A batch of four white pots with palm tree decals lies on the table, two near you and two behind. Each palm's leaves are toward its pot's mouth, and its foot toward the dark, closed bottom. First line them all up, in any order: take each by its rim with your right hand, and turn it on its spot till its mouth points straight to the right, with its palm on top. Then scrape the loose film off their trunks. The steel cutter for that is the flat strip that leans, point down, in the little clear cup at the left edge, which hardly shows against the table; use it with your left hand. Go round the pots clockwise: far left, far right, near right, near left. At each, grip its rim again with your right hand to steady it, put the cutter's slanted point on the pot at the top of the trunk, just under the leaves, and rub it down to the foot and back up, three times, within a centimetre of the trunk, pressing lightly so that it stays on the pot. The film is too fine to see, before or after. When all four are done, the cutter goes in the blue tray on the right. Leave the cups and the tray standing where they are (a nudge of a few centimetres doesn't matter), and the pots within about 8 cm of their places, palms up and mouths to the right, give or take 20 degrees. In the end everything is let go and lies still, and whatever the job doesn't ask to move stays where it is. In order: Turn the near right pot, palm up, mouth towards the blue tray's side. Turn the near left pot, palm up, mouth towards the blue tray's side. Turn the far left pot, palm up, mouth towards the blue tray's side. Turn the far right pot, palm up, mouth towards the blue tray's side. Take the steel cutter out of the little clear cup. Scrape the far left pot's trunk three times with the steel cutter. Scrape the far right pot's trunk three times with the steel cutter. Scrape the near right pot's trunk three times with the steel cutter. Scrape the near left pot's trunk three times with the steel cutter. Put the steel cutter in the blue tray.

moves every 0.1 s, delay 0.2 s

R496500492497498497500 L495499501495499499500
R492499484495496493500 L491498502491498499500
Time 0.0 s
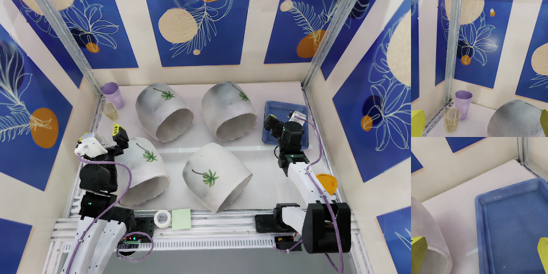C560 R576696386515537592591530473093 L410654351473486595595482524093

R488498471491494488500 L484495503484497498500
R484494461489492483500 L483491503480498496500
R486498455486491480500 L482493503476499495500
R488502453483492478500 L485500503473500494500
R492503453482492477500 L486507502471501493500
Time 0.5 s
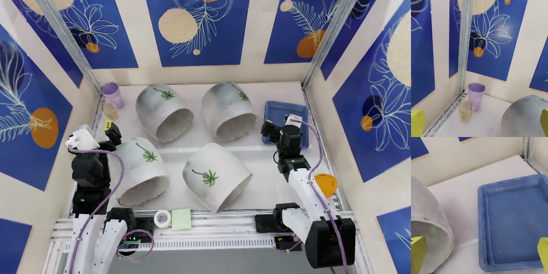C560 R570695376511542590596517480093 L402650352465502594593486535093

R493499453483492477500 L487510500470501492500
R497495452485492477500 L485509498471501492500
R499495451485491477500 L485508496471501492500
R503496451485491477500 L484507494471501493500
R506497451485492477500 L484506492471502493500
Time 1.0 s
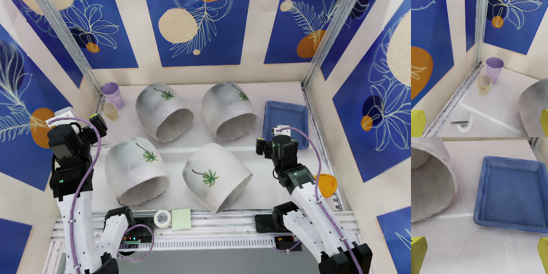C560 R563696359509556582599491496093 L392649354461536584589492545093

R508498452485492477500 L486506490474502494500
R511498452486492477500 L488507489476502494500
R513499454487492477500 L497507489483503496500
R514499455488492478500 L503505490490504497500
R511504458490491481500 L506504492495504498500
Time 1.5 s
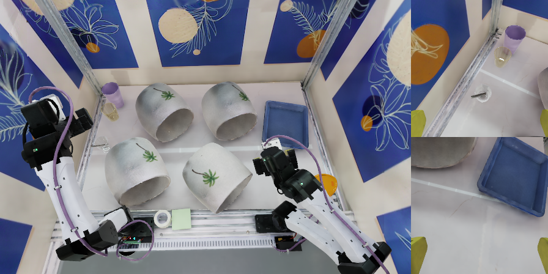C560 R559696342508568573592467520093 L382649354462563568587499549093

R508509461492489482500 L505500495498503499500
R501514467496488485500 L503496497
R495516474500487489500 L503495498
R501512485503494493500 L502495499
R498507491508496496500 L501496500
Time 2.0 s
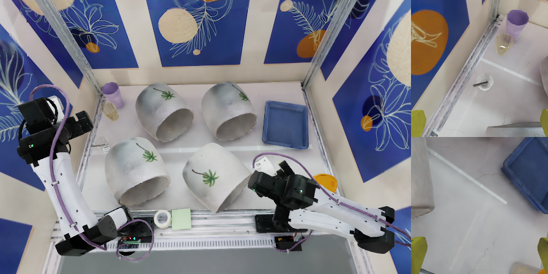C560 R552701327499574567576458549093 L384651352465567565588500547093

R492501495511495499500 L500498500
R492499498512495499500
R494494502514497500500
R494489505515498501500
R493487505515498501500
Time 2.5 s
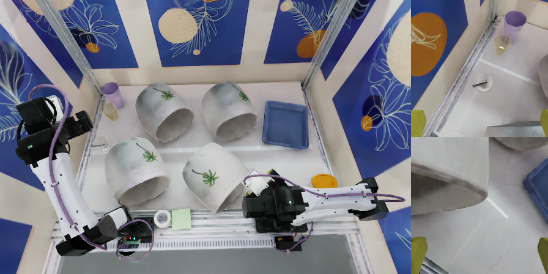C560 R545705321490571570570455556093 L384651352466567566589500546093

R496488507514499501500
R499489508513499500500
R500490509512499500500
R499491511512499500500
R498492511511499500500
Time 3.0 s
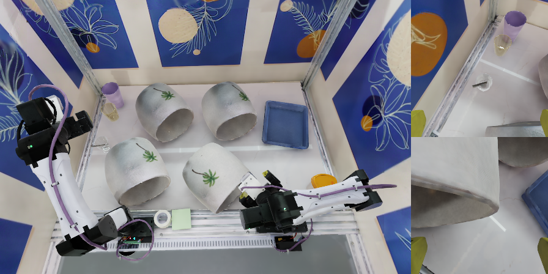C560 R541703321484564575568452555093 L384651352466567566589500546093

R496492512511498500500
R496491511511498500500
R499492510509499499500
R501492508508499499500
R504492507507500498500
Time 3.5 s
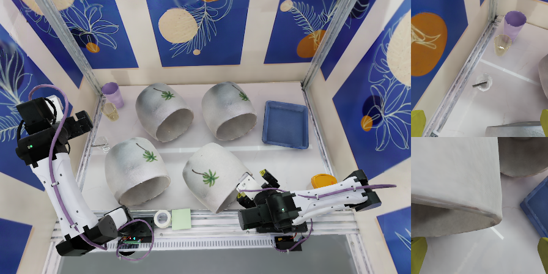C560 R538702322480559578568451554093 L384651352466567566589500546093

R505493507507500498500
R506493507507500498500
R506493507506500498500
R505494506505500498500
R504496504504501497500
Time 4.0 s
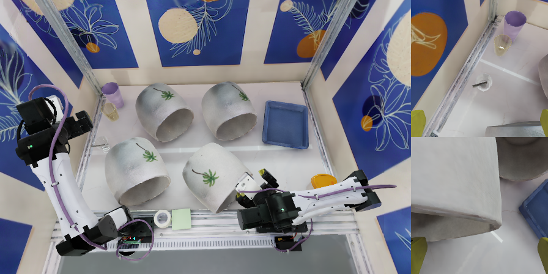C560 R538702323480557580568449553093 L384651352466567566589500546093

R504498503502501498500
R504499502
R504500501
R502501500
hold
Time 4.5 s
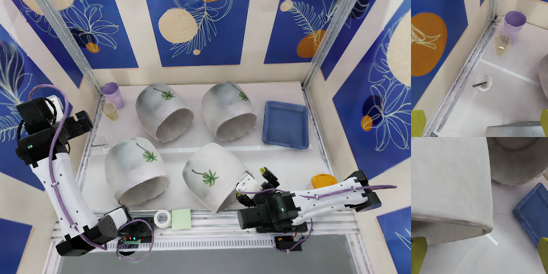C560 R538701324481554582568447551093 L384651352466567566589500546093

hold
hold
hold
R498507512500500500490
R495514525500500500490
R492514524500499502481
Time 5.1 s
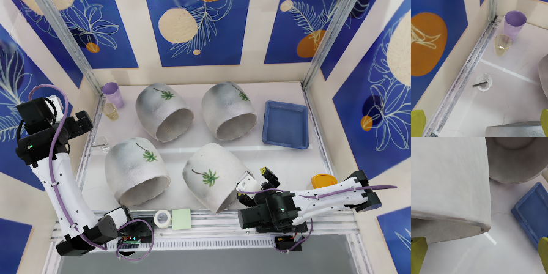C560 R541702327486554583568444548086 L384651352466567566589500546093

R480510519499493503481
R471507515499490504481
R473504510499491504481
R475499504499491506481
R477495499500492507481
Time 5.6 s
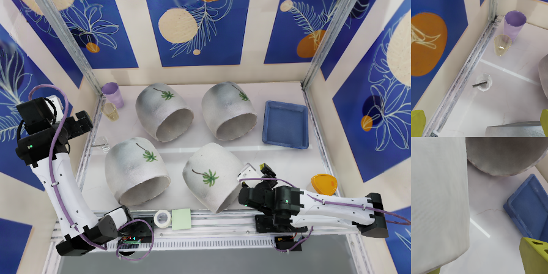C560 R543707335490554583567442546051 L384651352466567566589500546093

R481495497499494507481
R485495497500496506481
R487494498500497506481
R489493499501499505482
R492492500502500505486
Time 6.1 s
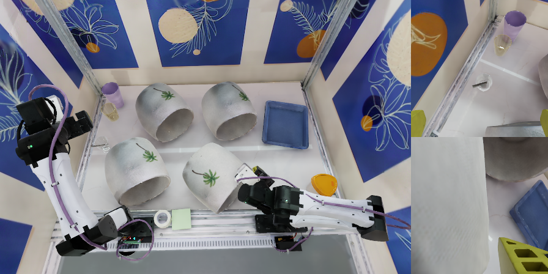C560 R540708334485556581565444551019 L384651352466567566589500546093

R494492506501497507489
R495494512500494507494
R494498520497486509494
R493501526497479508495
R489501529497473506490
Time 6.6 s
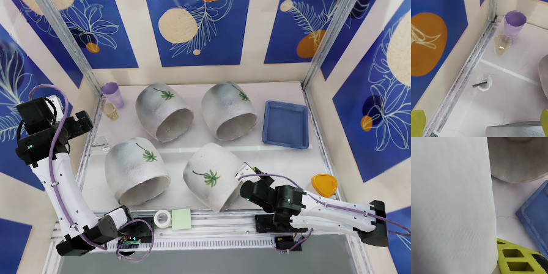C560 R540709336479559578568451555011 L384651352466567566589500546093

R482498530499468506490
R475497530500463505490
R471498529500461506490
R468499527499460506490
R467501523498460507490
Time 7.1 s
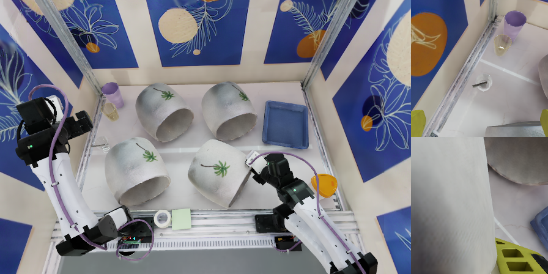C560 R544713348461566564562467571011 L384651352466567566589500546093

R467502519498460508490
R468504513496462508490
R471503503497468508490
R472503498496472507490
R476506493495475506490
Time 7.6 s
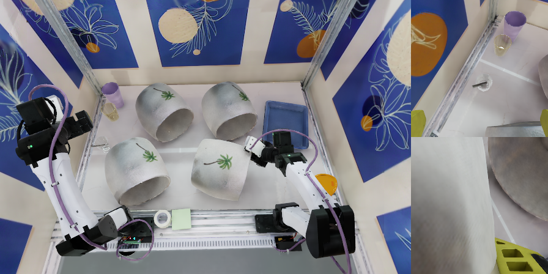C560 R539715361442569543538476589011 L384651352466567566589500546093

R477508492492477506490
R480509490491480506490
R482509486491483506490
R483510485491484506490
R484511484490484505490
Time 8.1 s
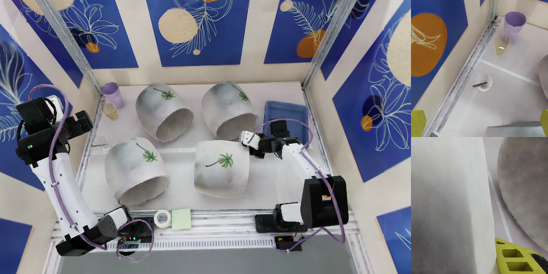C560 R535716366435569531522478595011 L384651352465566566589500546093

R483511485489484505490
R485511483489485505490
R487511481490488505490
R488510478491490504490
R489509478491491504490
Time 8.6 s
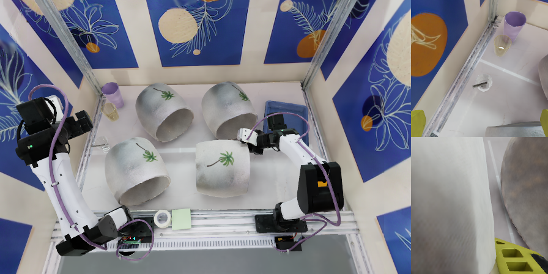C560 R533716368432570524514480597011 L384651352465566566589500546093

R489509478491491504490
R489509478491491504490
R489510478491492504490
R489510478491492504490
R489510478491492504490
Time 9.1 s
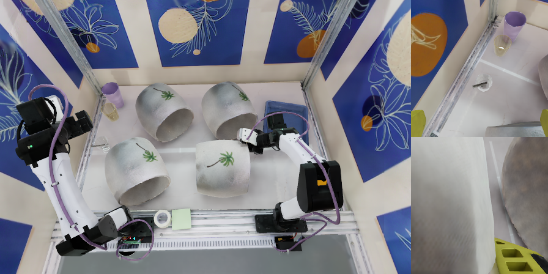C560 R533716368432570523513480597010 L384651352465566566589500546093

R491512480488494504490
R492514481485495503490
R494516482483497503490
R495518482481499503490
R495517481482499503490
R494515480484498503490
R494514479485497503490
R494513479486497503490
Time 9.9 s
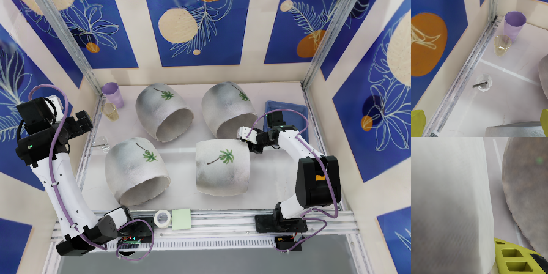C560 R533718369432571520514486598010 L384651352466566566589500546093

R494513479486497503490
R494513479487497503490
R493513479487497503490
R493513479487497503490
R493513479487497503490
R497507490494498501540
R500500500500500500540
R499499501501500500540
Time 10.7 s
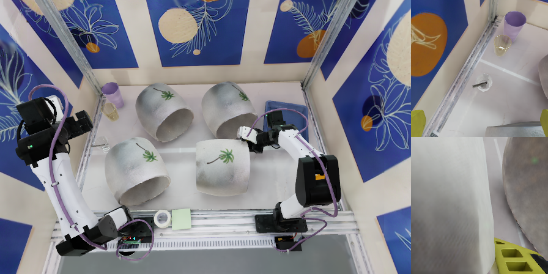C560 R534718368433572519515488598020 L384651352466566566589500546093

R496496503503499503540
R493494502502498504538
R491493501502497505519
R490492501502497506500
R491492502502497506500
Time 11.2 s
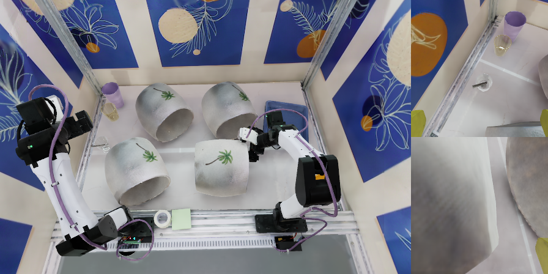C560 R536720368437575519516489598091 L384651352466566566589500546093

R501474500505497507500
R511457498507496508500
R527445492507499503500
R539439487506501498500
R536441475501504496500
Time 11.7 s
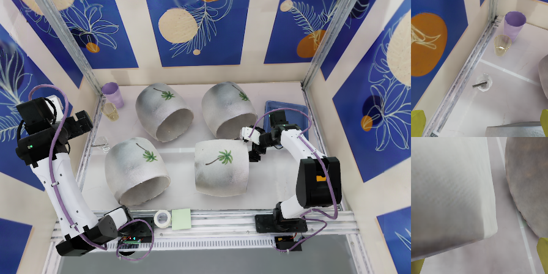C560 R540713368435573522517486598091 L384651352466566566589500546093

R531446465496507496500
R516452460494507496500
R506455459494507496500
R493459464495507496500
R485461470496510497500
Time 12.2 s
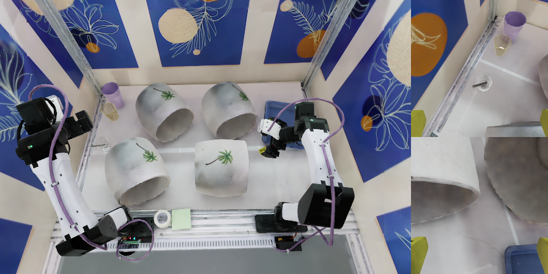C560 R551691360441575530525481595091 L384651352465566566589500546093

R475470475495511498500
R471476479495513499500
R469481484495515499500
R468482489497516499500
R479484498500515499500
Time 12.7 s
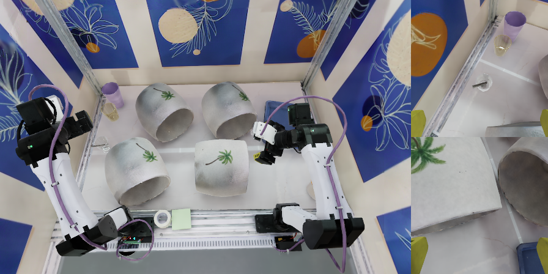C560 R540681348446578530529484594091 L384651352466566566589500546093

R478483503504517500500
R473482506506518500500
R470481505507515501500
R468481506508517503500
R467482508509519504500
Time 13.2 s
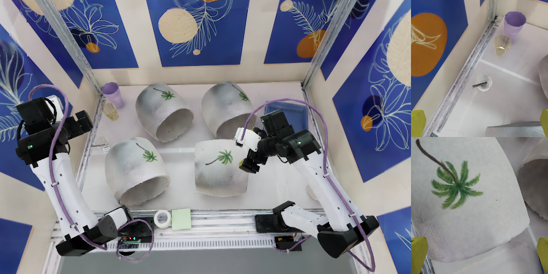C560 R527680340452583529535487593091 L384651352465566566589500546093

R465482508509518504500
R462485508509519505500
R460487509509520505500
R456488506510520506500
R468485510509517507500
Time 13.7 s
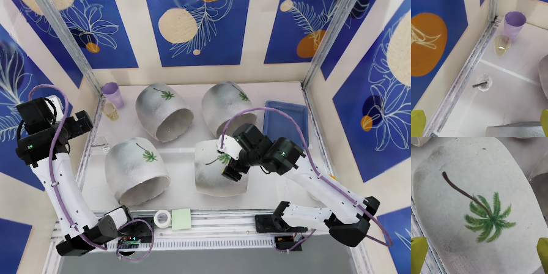C560 R514681334458584536543483589091 L384651352465566566589500546093

R468485509510518508500
R465486506510517508500
R455489499510516508500
R464489503509514508500
R466490503509515509500
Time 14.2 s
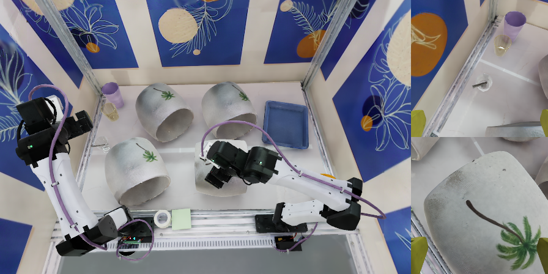C560 R502683329465582544552478582091 L384651352465566566589500546093

R465489500509515510500
R456492494510515510500
R465492498508513509500
R466495499509514509500
R464495499509515509500
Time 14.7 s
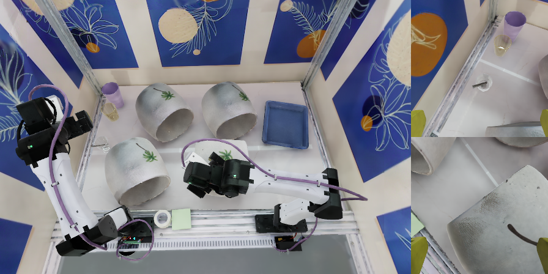C560 R490687323469580551559475576091 L384651352465566566589500546093

R456498494510515509500
R466498496508512508500
R470502500509514507500
R468503503510516508500
R460507500510517508500
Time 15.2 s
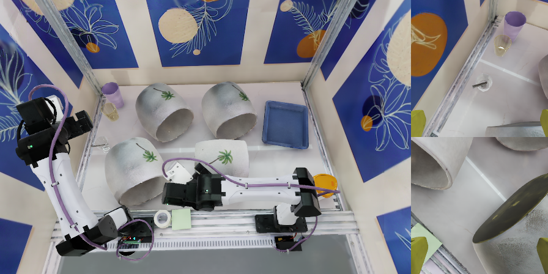C560 R478691319473576559570473567091 L384651352465566566589500546093

R461517503510518506500
R468519509510518506500
R475515514511517506500
R480510514511515506500
R483506514510512505500
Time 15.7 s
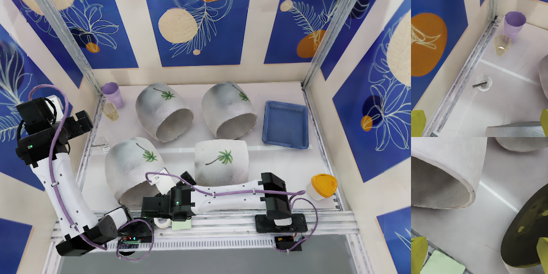C560 R465701318480572566580473554092 L384651352465566566589500546093

R487504515509510504500
R491503515508508503500
R493502514508507502500
R493502514508506502500
R492502515508506502500
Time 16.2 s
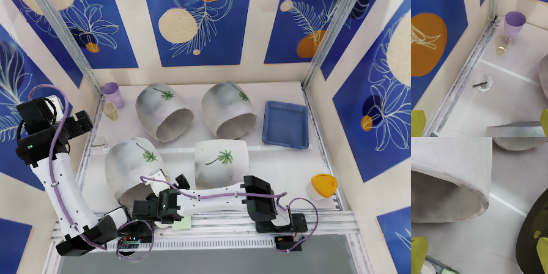C560 R460705320484570570585474546092 L384651352465566566589500546093

R492502516508506502500
R491501516507506503500
R492500514507505503500
R493498513507504503500
R494496511507504503500
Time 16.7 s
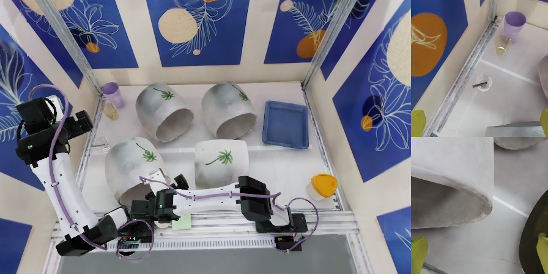C560 R459707322486569571586473543092 L384651352465566566589500546093

R494496510507503502500
R494496510507503502500
R494496510507503502500
R496497509506503502500
R497497507504502502500
R498496504503501502500
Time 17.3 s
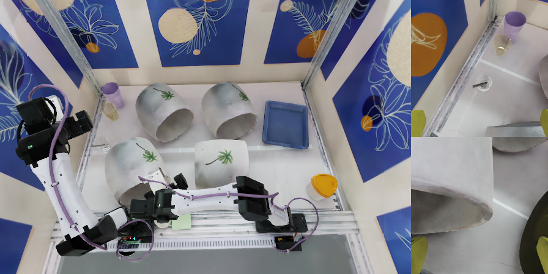C560 R459707323487566574587472540092 L384651352465566566589500546093

R498497502
hold
hold
hold
hold
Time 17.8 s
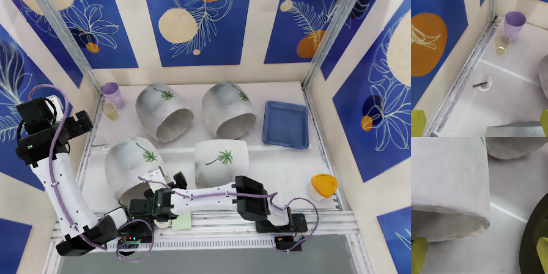C560 R458706325487564576588473538092 L384651352465566566589500546093

R498510510499500499490
R496520522499500500490
R496521523499500499481
R498526521499499497481
R497526514499497496481
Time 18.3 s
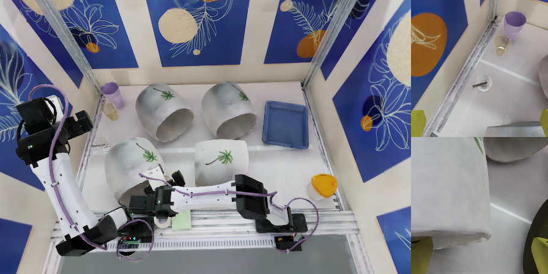C560 R457708332487563577590476535072 L384651352465566566589500546093

R498521506499496496481
R499517501498496496481
R501512498498497496481
R503510496498497496481
R504510495498497496481
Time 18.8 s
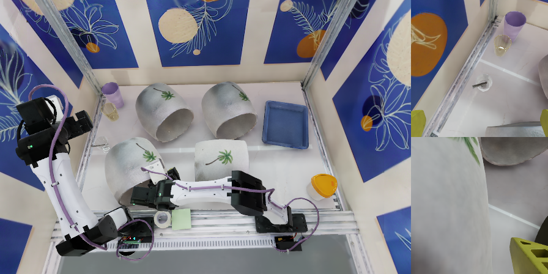C560 R455711335486562577590475536039 L384651352465566566589500546093

R504510495498497496481
R504509494498498496483
R502509493497498498486
R497505497497495500488
R493500501498492501490
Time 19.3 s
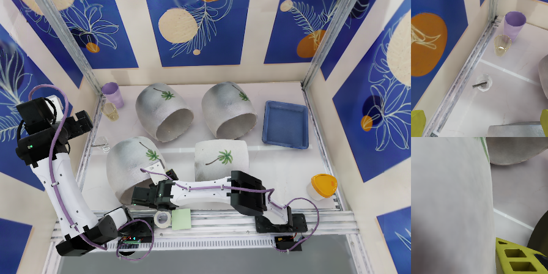C560 R458713335491562578588468536011 L384651352465566566589500546093

R491497507501485498495
R489494511502479496495
R487491515503475494495
R485490516504473492490
R482489517505471492490
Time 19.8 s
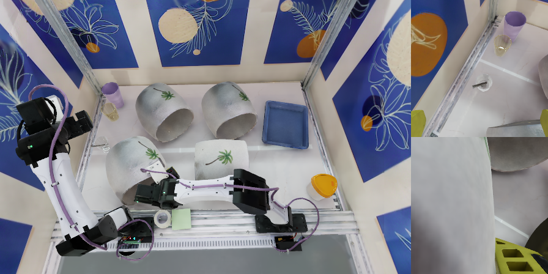C560 R457711339484559579581463545011 L384651352465566566589500546093

R481489516506471492490
R480488515507470492490
R479488514508470493490
R478489512509469493490
R477488511510469494490
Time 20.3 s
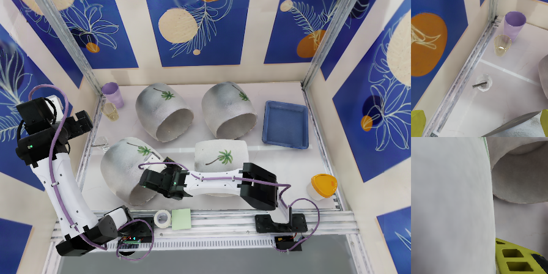C560 R453708347468555577562451561011 L384651352465566566589500546093

R476488509511469494490
R475488507512469495490
R475488506513468496490
R476489504513470497490
R480491500510475498490
